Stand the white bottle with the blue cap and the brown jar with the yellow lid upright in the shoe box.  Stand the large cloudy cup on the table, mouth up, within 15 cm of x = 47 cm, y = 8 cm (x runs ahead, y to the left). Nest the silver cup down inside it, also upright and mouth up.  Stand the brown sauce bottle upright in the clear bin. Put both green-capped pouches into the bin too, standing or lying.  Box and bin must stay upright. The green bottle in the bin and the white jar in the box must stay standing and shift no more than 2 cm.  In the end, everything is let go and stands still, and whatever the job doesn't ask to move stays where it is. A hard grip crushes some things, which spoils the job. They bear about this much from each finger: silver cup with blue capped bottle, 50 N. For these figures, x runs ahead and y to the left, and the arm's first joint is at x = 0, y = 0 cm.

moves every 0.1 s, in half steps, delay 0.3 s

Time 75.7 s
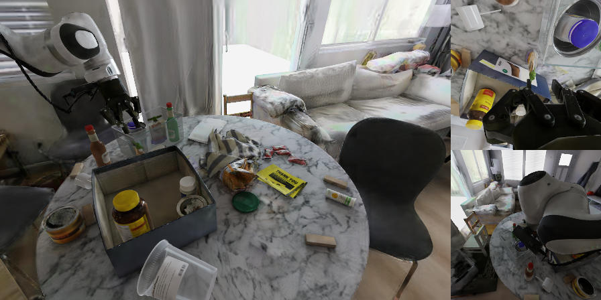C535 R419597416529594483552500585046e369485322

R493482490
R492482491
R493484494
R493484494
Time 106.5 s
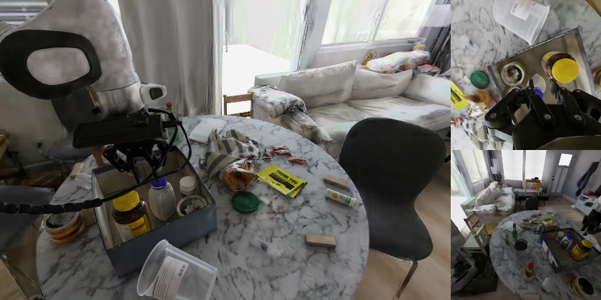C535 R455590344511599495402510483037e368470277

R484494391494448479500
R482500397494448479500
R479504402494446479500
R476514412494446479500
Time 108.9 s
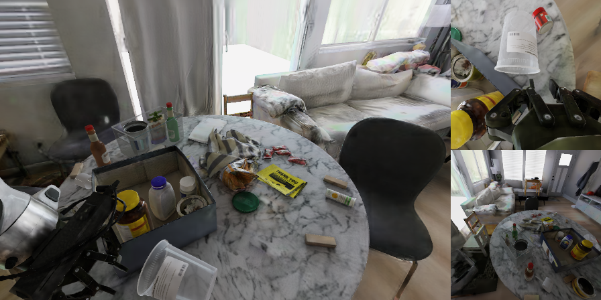C535 R448615301542590509469524408036e370470270

R502496494
R502496494
R501496496
R502494499
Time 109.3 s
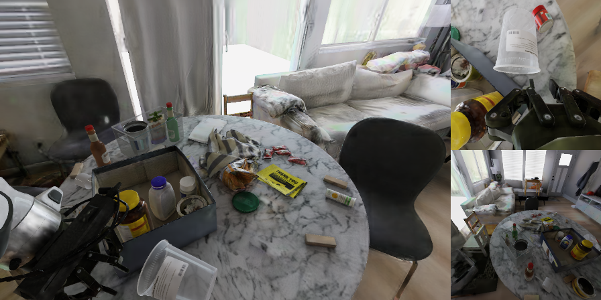C535 R448616302542590509468524408036e372471270

R502494501
R501494502
R499494502
R499496502
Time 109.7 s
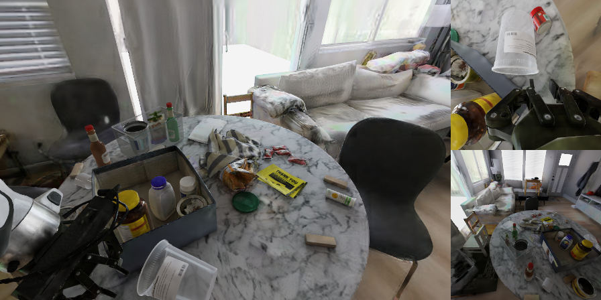C535 R448616301542590508468523408036e372471270

hold
hold
R496500499
R494502498
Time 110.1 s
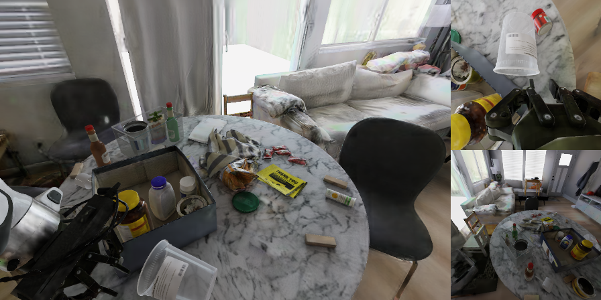C535 R449615301543590508468524408036e371471270

R494502498
R494502498
hold
hold
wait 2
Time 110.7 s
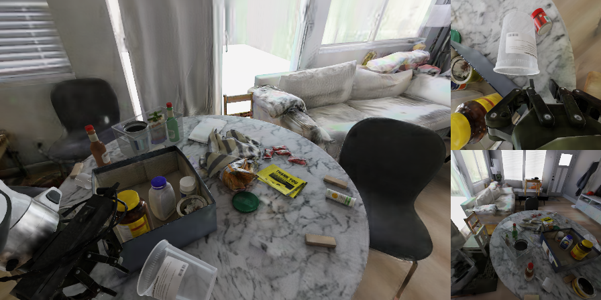C535 R448615301543590509468524408036e371471269

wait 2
R509512498497498503500
R517522499494498507500
R525540501488496511500
R535554502485494514500
R536566504486496513500
R536572504490496512500
R533570510493496508500
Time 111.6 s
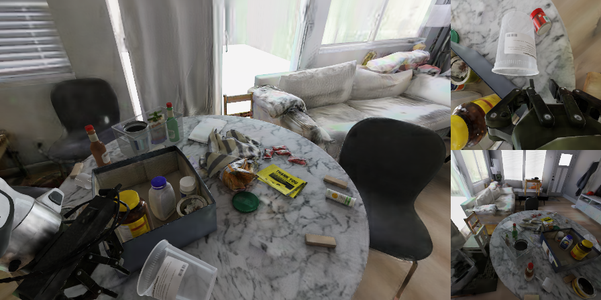C535 R449616301542590507468522408036e373471271

R532566513497498510500
R525560516499500510500
R519554512499500510500
R510540509502500509500
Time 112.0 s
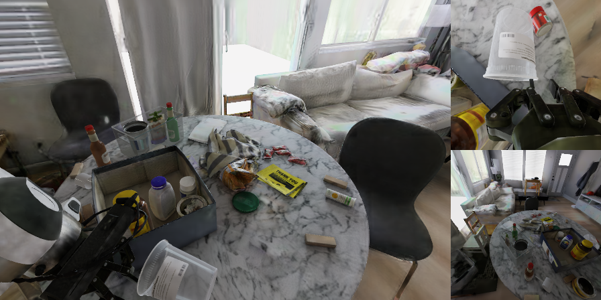C535 R453623300541591503469517406036e383473279

R506530508502500509500
R504522507502500507500
R502518509500500506500
R499516510500500506464
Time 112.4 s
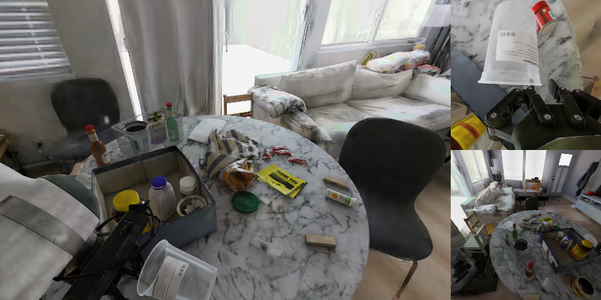C535 R456628300540592503469516406036e390475284

R497516510500500506464
R497516510500500506467
R497512512500500506478
R497508512501500504488
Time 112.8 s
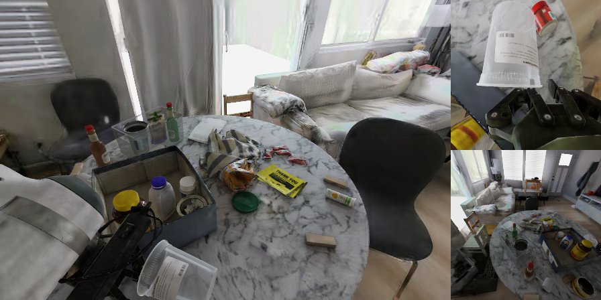C535 R456628300540592503469516406028e392476284

R495504509501500504494
R493504502501500502494
R492504498501500502494
R493504496
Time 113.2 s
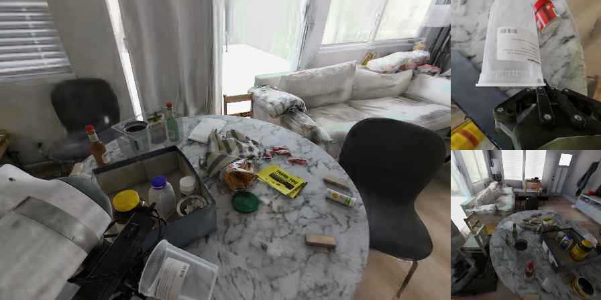C535 R457630302538592503469516406006e394477285

R493504496
R493504496
R493504496
R493492494494500500494
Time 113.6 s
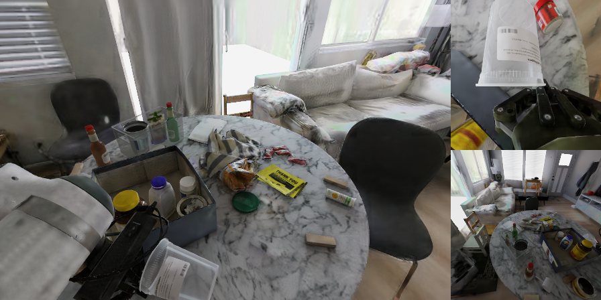C535 R457630302538592503468516407006e394477286

R495486494492500500494
R495468494486500498494
R497436489475500493494
R498402485464498487494e342452391
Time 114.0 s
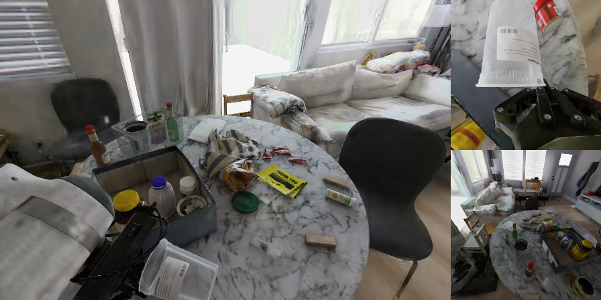C535 R457630302537593503469515406006e394477286

R499364475465498486494e299452352
R491330466466498488494e267460321
R478348460473500492494e288470334
R465338456482500499494e280492319
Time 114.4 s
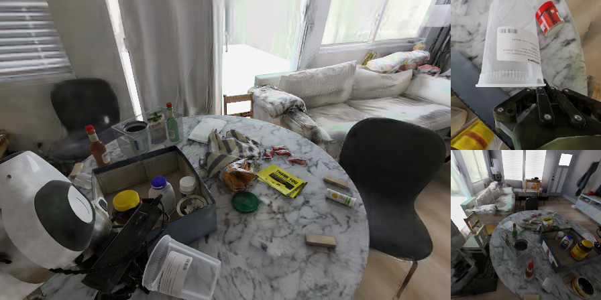C535 R459627304538592496469509406006e388475284

R455338460491498502494
R455384470
R454430480
R454474487
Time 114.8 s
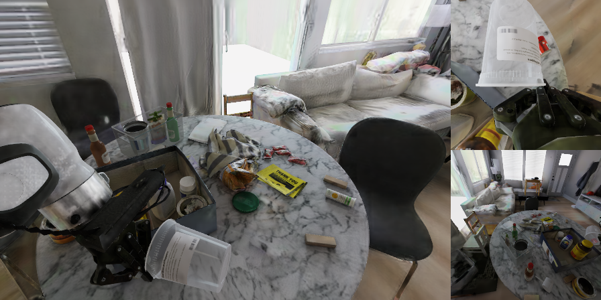C535 R464608301543589485468499405006e369471270

R460496488498500508494
R468504489498500508494
R472502490498500508494
R478498491
